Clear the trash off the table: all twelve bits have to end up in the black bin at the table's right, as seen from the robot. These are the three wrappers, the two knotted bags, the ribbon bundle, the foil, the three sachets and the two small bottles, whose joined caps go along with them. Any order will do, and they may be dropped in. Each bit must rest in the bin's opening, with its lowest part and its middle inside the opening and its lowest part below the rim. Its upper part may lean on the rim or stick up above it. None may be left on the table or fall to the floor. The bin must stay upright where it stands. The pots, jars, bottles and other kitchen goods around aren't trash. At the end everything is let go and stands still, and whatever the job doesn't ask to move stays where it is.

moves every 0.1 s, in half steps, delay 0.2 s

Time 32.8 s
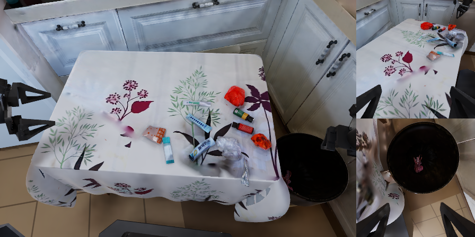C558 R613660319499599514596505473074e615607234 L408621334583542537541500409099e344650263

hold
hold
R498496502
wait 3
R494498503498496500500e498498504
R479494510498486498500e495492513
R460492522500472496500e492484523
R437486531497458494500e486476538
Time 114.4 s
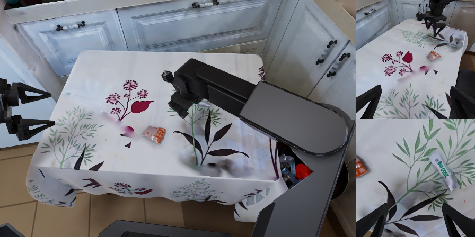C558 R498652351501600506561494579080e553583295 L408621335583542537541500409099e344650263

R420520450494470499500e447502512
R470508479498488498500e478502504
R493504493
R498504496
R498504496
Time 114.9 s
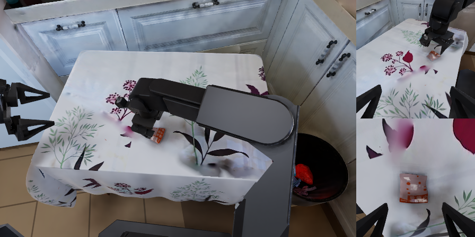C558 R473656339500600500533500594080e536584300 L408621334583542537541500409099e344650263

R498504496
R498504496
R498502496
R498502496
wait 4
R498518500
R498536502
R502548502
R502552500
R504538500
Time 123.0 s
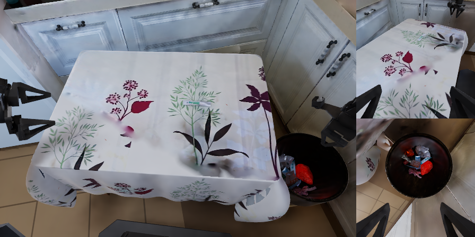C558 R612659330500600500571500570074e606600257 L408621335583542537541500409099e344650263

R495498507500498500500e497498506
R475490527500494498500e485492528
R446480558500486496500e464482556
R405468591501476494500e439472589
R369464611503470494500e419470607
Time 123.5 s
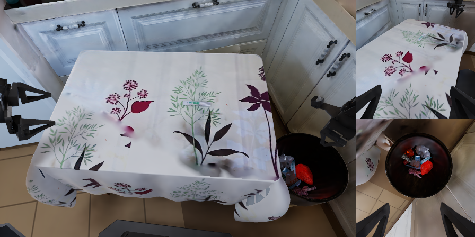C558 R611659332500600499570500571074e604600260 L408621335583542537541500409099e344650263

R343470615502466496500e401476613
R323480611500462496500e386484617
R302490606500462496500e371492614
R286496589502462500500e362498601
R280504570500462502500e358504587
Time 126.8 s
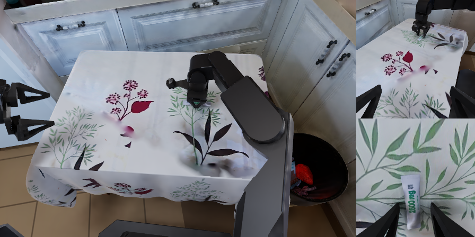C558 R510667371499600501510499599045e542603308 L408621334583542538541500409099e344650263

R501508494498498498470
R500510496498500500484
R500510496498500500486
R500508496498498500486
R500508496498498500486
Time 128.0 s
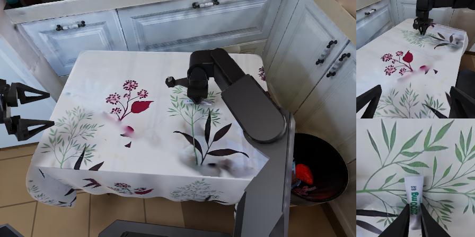C558 R510662369500600497509503600015e542601307 L408621334583542538541500409099e344650263

R497480506
R497480506
R497480506
R497480506
R498486504
R500494502
hold
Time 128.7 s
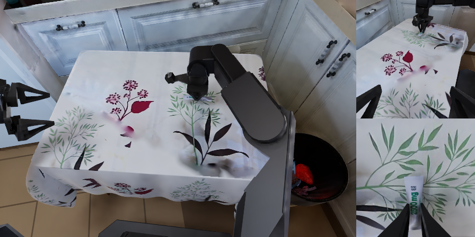C558 R510659370500600499509501600015e541599307 L408621334583542538541500409099e344650263

hold
R518496502500502500490e510498497
R563490506504506500490e537492490
R625482505508514499490e580482474
R699474496512522497490e626474453
R737476474512524499490e652474432
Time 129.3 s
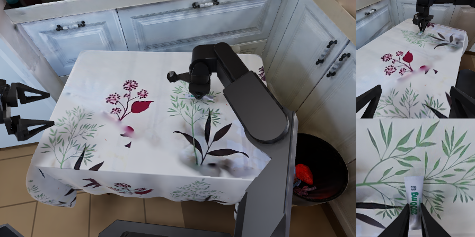C558 R515657371500600502510498599015e545598305 L408621334583542538541500409099e344650263

R746484445508522501490e656482414
R739496420506520501490e653492398
R727508397504522504490e645500385
R701520379503520508490e632510376
R668532376501516508490e612518380
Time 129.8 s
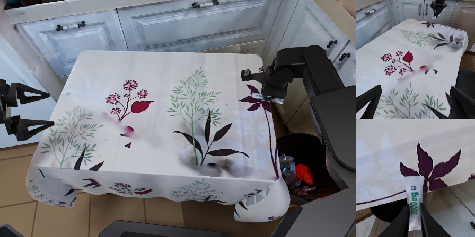C558 R574652362503599512530488594015e579594287 L408621334583542538541500409099e344650263

R625536385499512510490e588524393
R583534407499508508490e562522415
R540522444501504506490e535514448
R507510475e514506478
R493504493
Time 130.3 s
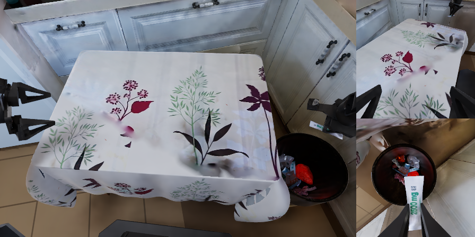C558 R612659335498599514545488589015e603598261 L408621335583542537541500409099e344650263

R492502497
R496502498
R494502499
R496502498
R496502498
hold
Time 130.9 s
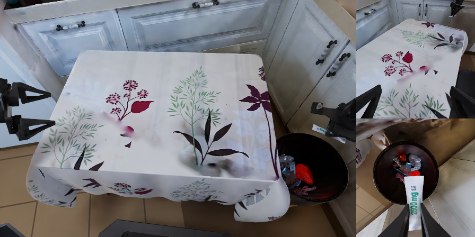C558 R612659333498599514545489589015e604598259 L408621335583542537541500409099e344650263

hold
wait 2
R500500500500500500540
R500500500500500500540
R500500500500500500540
R500500500500500500527
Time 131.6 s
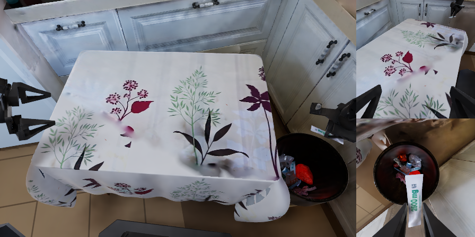C558 R612659333498599514544489589033e604598259 L408621335583542537541500409099e344650263

R500500500498500500513
R500500500498500500505
R500500500
hold
hold
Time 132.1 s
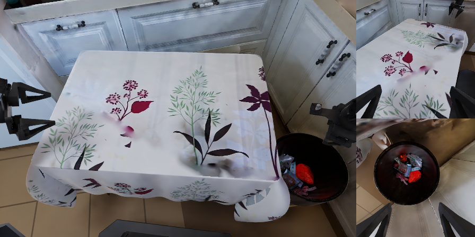C558 R612660333498599513544489589069e604598259 L408621335583542537541500409099e344650263

R500478496
R499458490
R501450488
R501456486e508496477
R501478490e510508485
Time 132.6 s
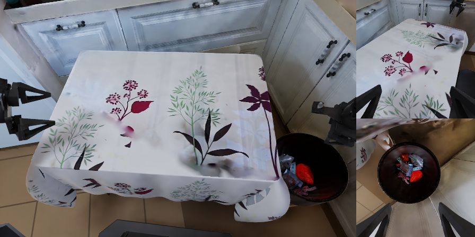C558 R611655332497599513544490589070e604596258 L408621335583542537541500409099e344650263

R498498498
R503512494
R503512494
R503510494
R503510494
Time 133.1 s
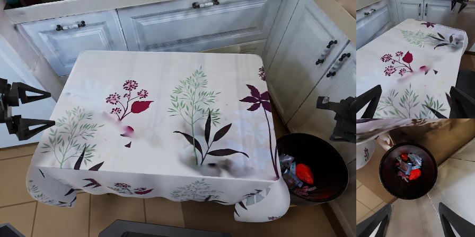C558 R611649331498599514544488589070e604594256 L408621335583542537541500409099e344650263

R502508496
hold
hold
hold
hold
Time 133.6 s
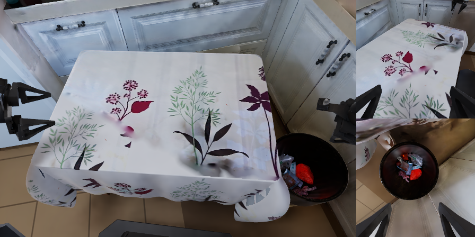C558 R611650330497599513544489589070e604595256 L408621335583542537541500409099e344650263

hold
hold
hold
hold
hold
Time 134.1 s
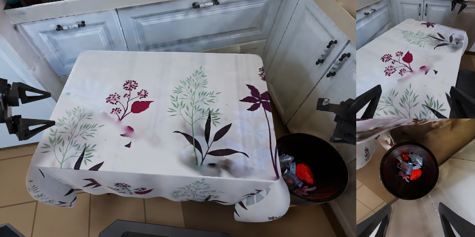C558 R611650330497599513544489589070e604595256 L408621335583542537541500409099e344650263

hold
hold
hold
hold
hold
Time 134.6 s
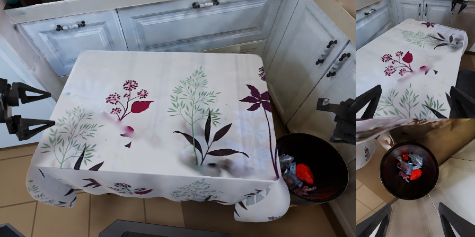C558 R611650330497599513544489589070e604595256 L408621335583542537541500409099e344650263

done
